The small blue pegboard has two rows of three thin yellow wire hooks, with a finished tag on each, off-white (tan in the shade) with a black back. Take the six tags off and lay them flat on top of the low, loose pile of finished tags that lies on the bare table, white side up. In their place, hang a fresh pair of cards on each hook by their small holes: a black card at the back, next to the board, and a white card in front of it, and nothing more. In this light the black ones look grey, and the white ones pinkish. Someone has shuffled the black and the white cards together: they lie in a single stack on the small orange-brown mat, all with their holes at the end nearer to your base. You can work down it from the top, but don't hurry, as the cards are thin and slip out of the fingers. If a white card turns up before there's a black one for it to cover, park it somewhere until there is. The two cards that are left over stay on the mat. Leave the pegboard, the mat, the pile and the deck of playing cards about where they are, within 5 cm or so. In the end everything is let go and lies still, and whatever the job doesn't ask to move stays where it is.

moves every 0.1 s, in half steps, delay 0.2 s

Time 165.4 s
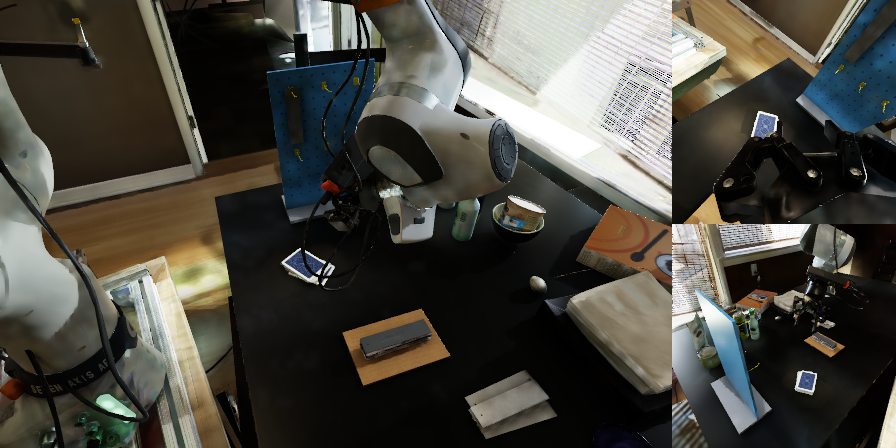C540 R497604394447563557548468581062e450476334

R523536443490480476500
R524538439490478476500
R525544433488476474500
R519538444491480478500
R518542440490478476500
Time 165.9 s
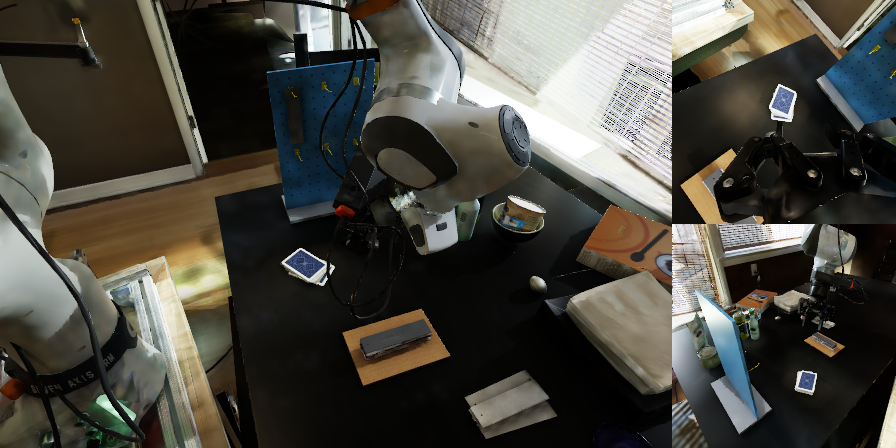C540 R503610382452576544532468589062e451476334

R518548436488476472500
R510540447490480476500
R511544443490478476500
R514548437486474472500
R508538451489478478500
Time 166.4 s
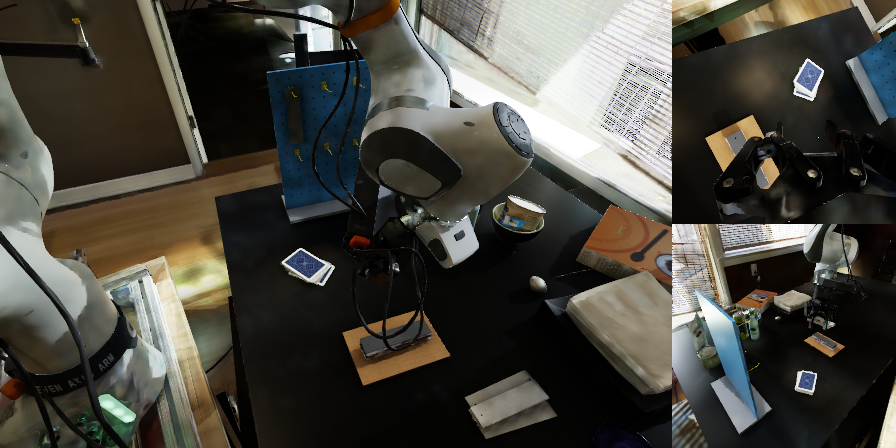C540 R509618371461586531515472595062e452476334

R506542448488476476500
R511548445486474472500
R514556437485470467500
R512560437483468465500
R507560440481468465500
